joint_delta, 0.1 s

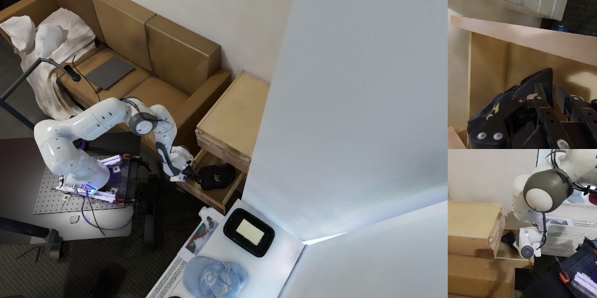R joints 32 82 -14 -95 -121 152 89, 510 49 -251, 55 -38 -74, -67 32 -67, 19. Camera 622 -485 1258, 4 45 -89, 100 -7 0

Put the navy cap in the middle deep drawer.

R466523507554484569468517
